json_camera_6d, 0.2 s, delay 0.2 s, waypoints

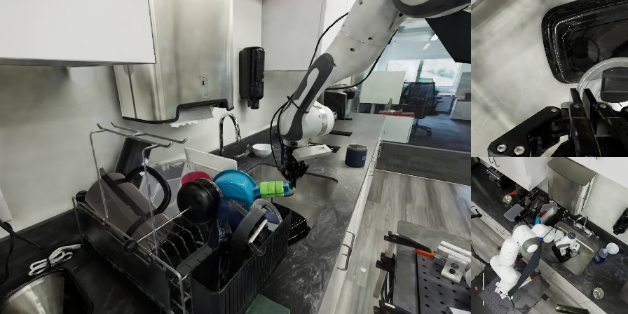R 222 109 894, 2 93 37, -93 15 -33, 9. Camera 437, -1 -94 -34
{"arm": {"position": [0.222, 0.109, 0.894], "rotation": [0.364, 0.339, -0.867, -0.931, 0.153, -0.331], "gripper": 0.009}}

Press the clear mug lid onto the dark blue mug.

{"arm": {"position": [0.286, 0.060, 0.900], "rotation": [0.366, 0.316, -0.875, -0.930, 0.141, -0.338], "gripper": 0.000}}
